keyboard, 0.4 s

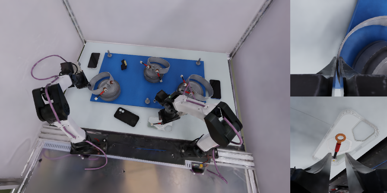R 92 893 309, 2 100 -1, 35 -1 -94, 26. L -382 881 558, 14 81 57, 93 -30 20, 5. Camera 937, -1 88 47, 100 1 0

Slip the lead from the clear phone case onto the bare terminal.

R> s1 e1 x1 L> x5
